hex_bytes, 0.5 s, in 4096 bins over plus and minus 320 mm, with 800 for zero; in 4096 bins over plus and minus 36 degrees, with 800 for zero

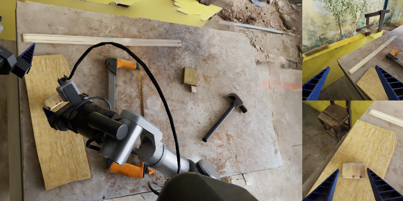R 128 831 284, -50 72 48, 69 0 72, 64. L -9 657 379, 43 27 86, 90 1 -44, 103. Camera 861, 44 83 34, 88 -47 0

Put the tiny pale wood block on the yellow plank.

85F7FD79F8037FE8008F7800800800800800800000
